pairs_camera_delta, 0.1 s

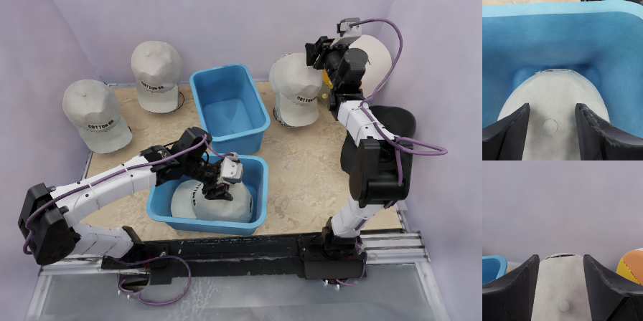R 228 -354 819, -24 -90 36, 96 -17 23, 46. L -27 86 780, 80 40 45, -16 86 -48, 46. Camera 893, -1 -50 -87

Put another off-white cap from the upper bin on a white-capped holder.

R: rotation rx=+0.0 ry=+0.0 rz=+0.0 grip=-1 | L: position x=-1 y=+0 z=+1 rotation rx=+0.0 ry=-0.7 rz=-0.1 grip=-45
